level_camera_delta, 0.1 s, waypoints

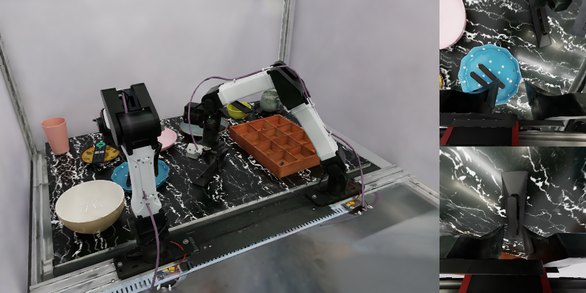R -26 666 1015, -10 98 -18, -89 -1 45, 40. L -229 622 922, 49 71 51, 74 -2 -67, 61. Camera 705, 0 51 86, 100 0 0

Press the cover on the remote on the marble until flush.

R499504500500500498501 L501500499500499499501
